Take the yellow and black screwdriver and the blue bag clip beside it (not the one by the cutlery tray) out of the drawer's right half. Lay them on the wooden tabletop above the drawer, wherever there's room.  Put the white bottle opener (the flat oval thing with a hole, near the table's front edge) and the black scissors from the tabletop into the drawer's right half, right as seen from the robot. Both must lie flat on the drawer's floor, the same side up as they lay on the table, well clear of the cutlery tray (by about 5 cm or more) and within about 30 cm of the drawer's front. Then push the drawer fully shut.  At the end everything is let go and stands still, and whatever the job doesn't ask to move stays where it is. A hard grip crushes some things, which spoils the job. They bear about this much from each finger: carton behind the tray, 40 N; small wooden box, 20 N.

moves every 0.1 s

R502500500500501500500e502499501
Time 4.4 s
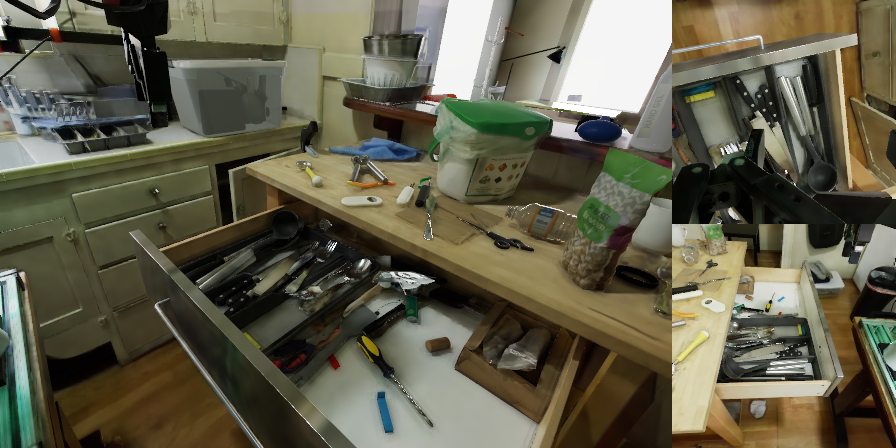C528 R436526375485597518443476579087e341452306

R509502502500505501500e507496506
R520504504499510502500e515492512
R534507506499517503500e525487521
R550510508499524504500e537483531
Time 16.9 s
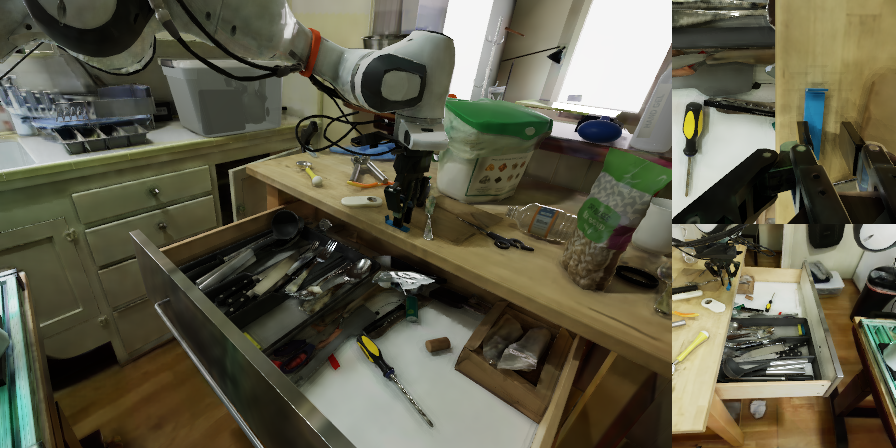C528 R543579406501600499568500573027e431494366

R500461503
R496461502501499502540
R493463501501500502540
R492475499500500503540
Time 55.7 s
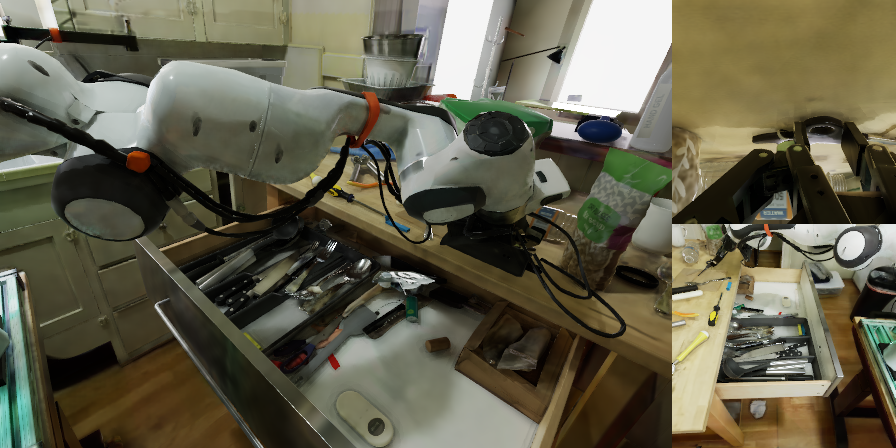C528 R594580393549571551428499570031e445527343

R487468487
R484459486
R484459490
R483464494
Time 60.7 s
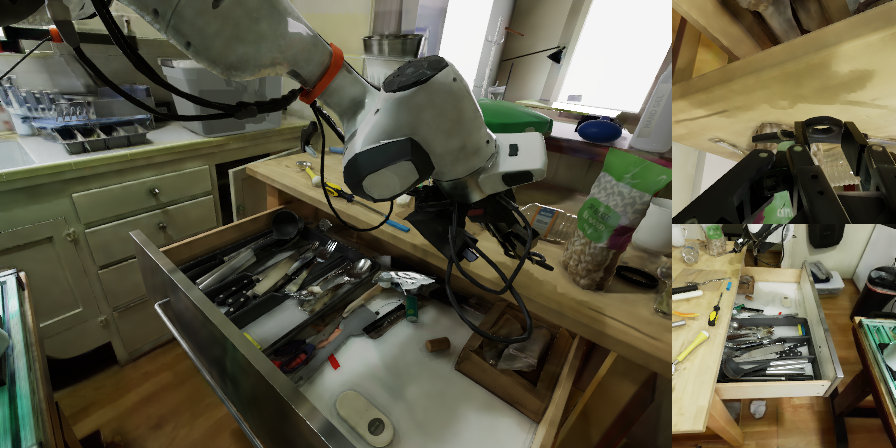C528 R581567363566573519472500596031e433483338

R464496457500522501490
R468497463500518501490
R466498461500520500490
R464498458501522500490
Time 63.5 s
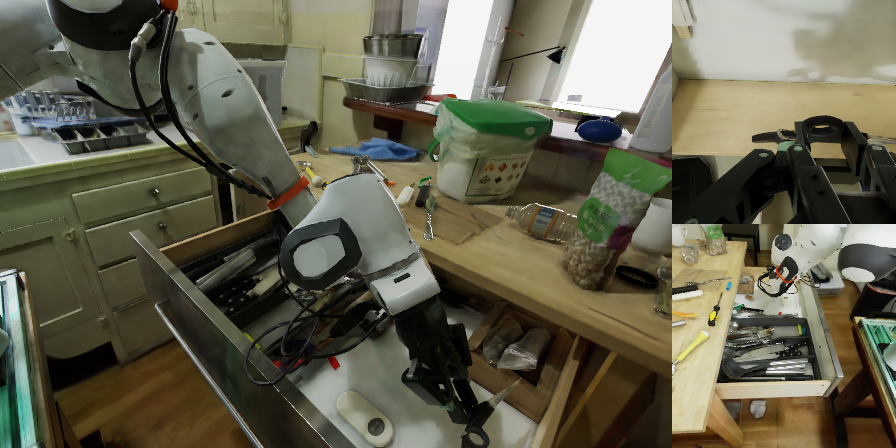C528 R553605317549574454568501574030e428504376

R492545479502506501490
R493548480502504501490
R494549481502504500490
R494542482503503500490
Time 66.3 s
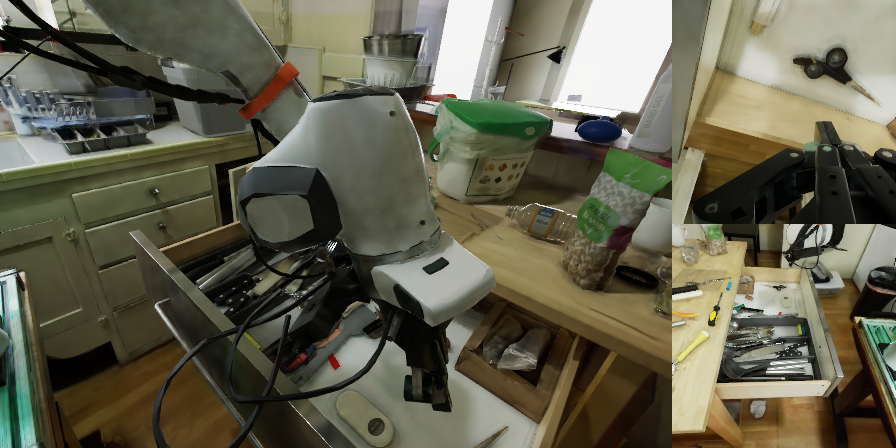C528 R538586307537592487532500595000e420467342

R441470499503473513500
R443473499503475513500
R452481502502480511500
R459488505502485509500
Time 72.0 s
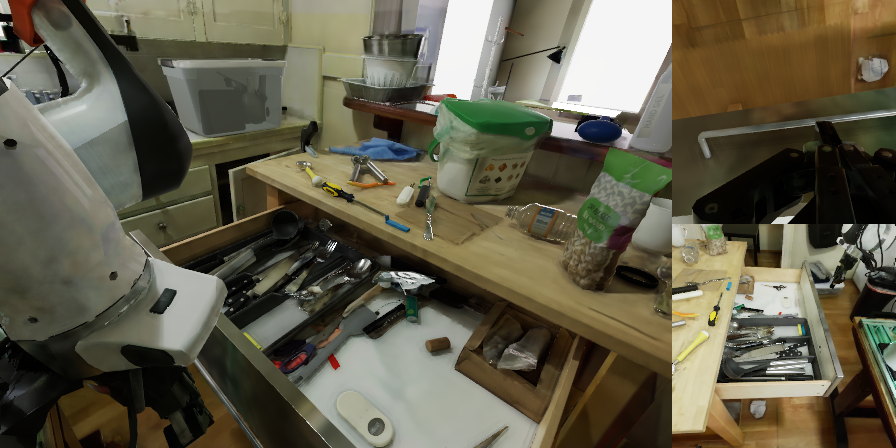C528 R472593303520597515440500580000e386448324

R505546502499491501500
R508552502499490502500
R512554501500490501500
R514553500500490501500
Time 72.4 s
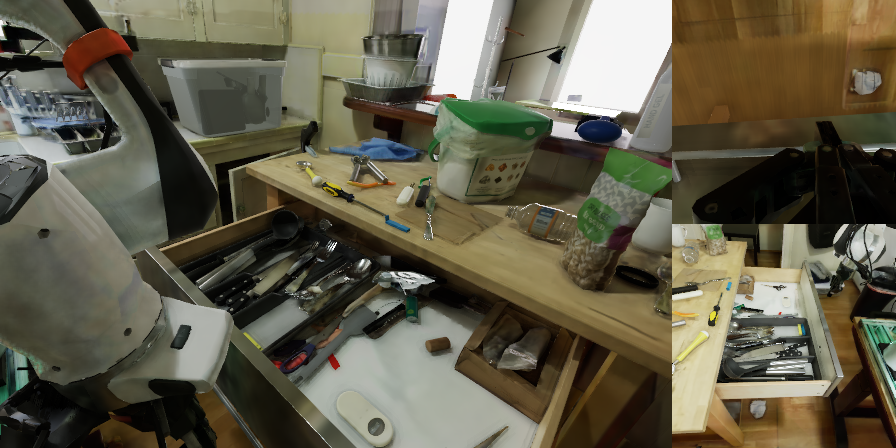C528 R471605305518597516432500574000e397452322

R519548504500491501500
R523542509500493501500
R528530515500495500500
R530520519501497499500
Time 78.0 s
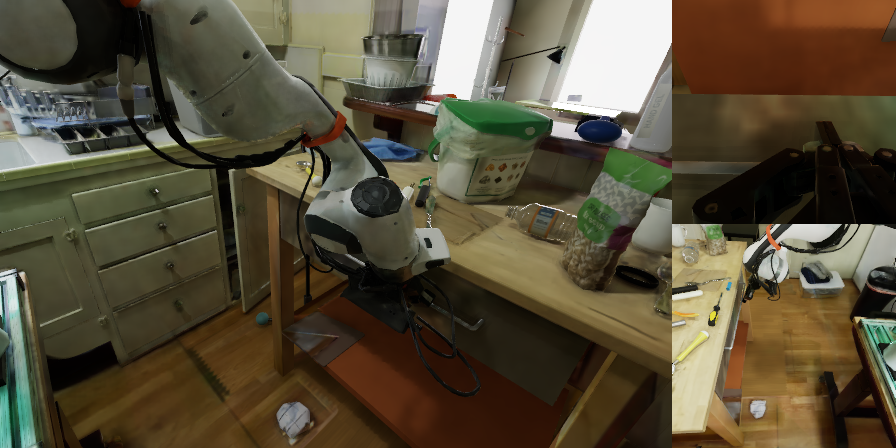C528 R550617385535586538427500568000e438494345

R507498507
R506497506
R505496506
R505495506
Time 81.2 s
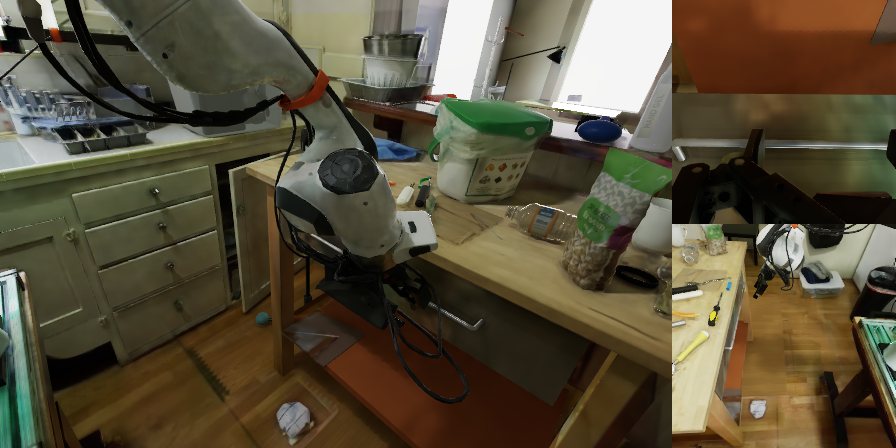C528 R539604375536585539427500568087e430478337

R505500500
R505500500
R505500500
R504500500
R504501500
R503501500
R502502500
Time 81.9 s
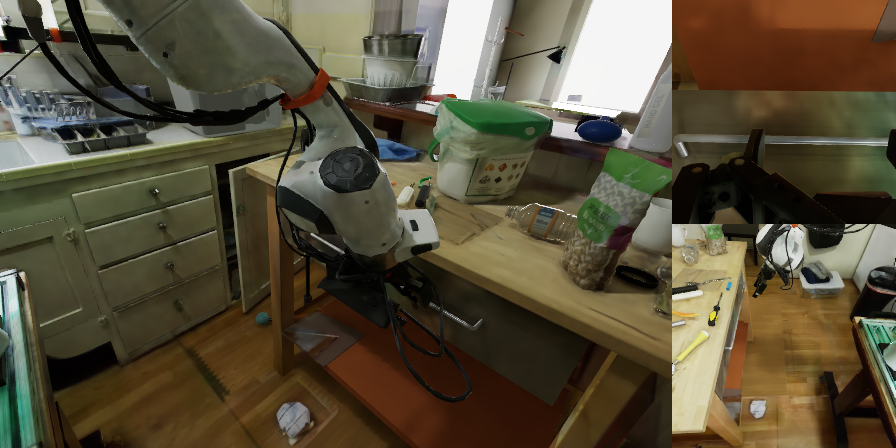C528 R540603375536585539427500568087e430478337

R501503500
R501503500
R501503501
R501502501
hold
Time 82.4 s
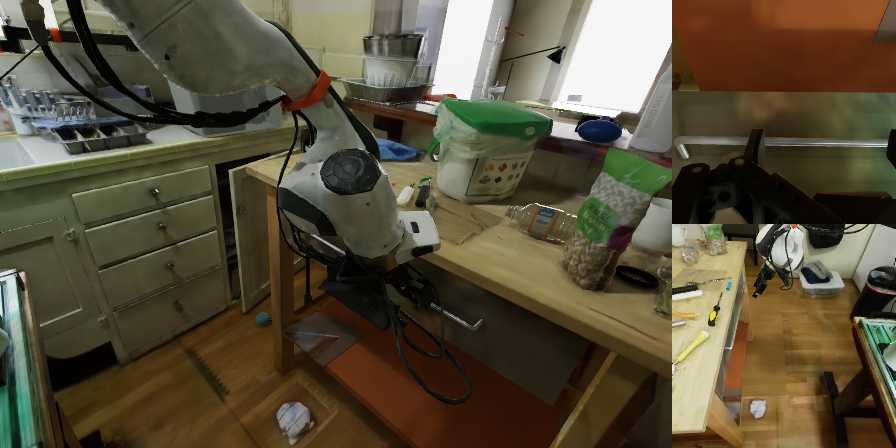C528 R540604375536585539427500568087e430478337

hold
hold
hold
hold
hold
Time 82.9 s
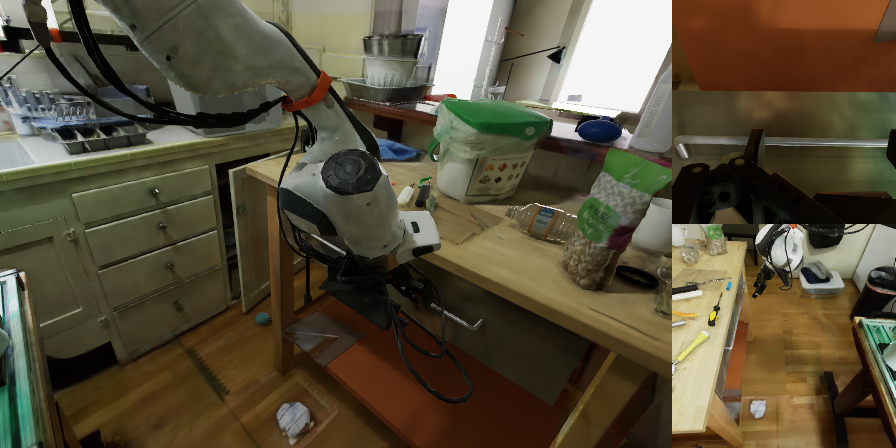C528 R540604375536585539427500568087e430478337

hold
hold
hold
hold
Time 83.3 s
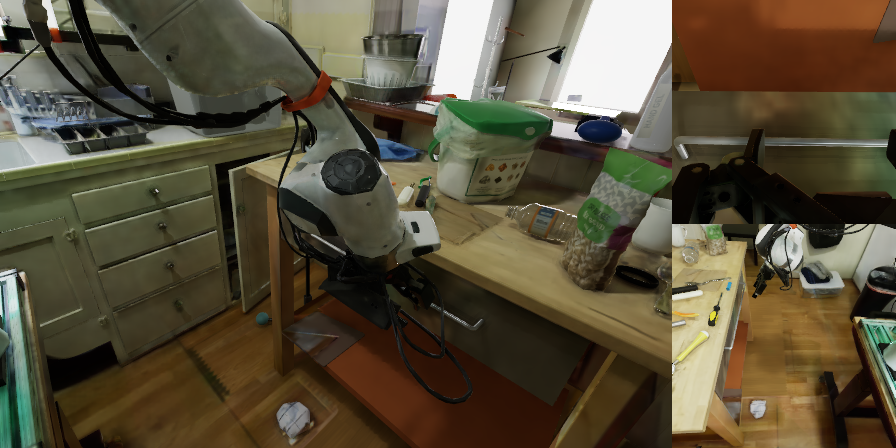C528 R540604375536585539427500568087e430478337

hold
hold
hold
hold
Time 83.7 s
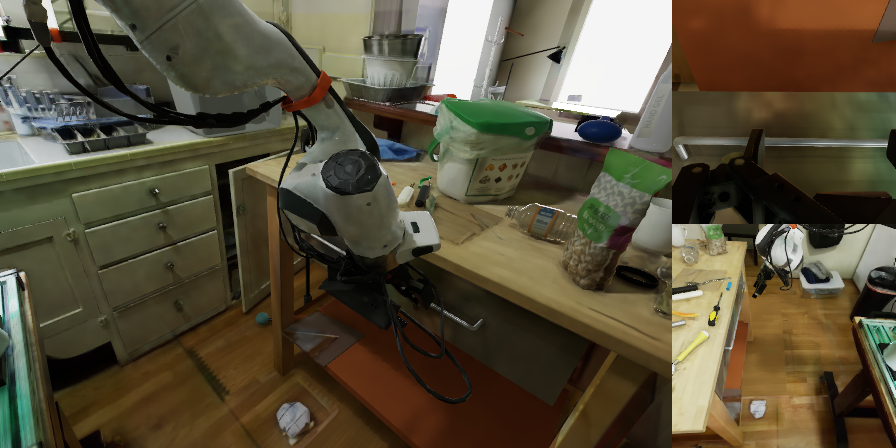C528 R540604375536585539427500568087e430478337

hold
hold
hold
hold
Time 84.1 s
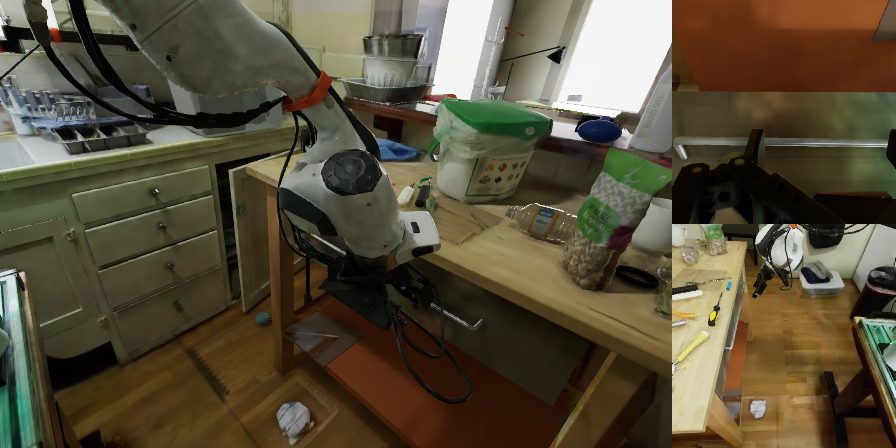C528 R540604375536585539427499568087e430478337

done
